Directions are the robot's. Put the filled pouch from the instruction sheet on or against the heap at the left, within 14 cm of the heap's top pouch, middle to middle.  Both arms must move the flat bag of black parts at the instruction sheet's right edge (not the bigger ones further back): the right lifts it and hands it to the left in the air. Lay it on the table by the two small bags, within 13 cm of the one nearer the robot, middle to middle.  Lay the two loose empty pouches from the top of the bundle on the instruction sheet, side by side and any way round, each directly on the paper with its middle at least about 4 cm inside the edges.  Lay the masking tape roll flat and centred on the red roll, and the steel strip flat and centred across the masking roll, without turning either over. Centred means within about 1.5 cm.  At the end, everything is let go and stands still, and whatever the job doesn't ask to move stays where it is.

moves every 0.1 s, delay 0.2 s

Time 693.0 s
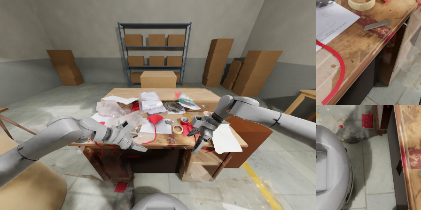C531 R554636346463593503509501600119e623564271 L473634349553577537558500418119e380561252 E500533

B523502494
B522502493
B522502493
B522501493
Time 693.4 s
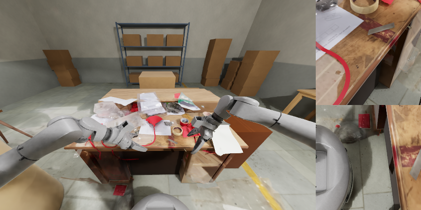C532 R551635343463593503509501600119e621563268 L471633345552577537558500418119e378560249 E500533

B522501493
B522501493
B522501494
B522501494
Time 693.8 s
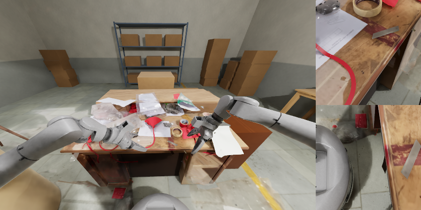C532 R554636344463593503509501600119e623565269 L473634346553577537558500418119e380561249 E500533

B522501493
B522501493
B522501493
B523501493
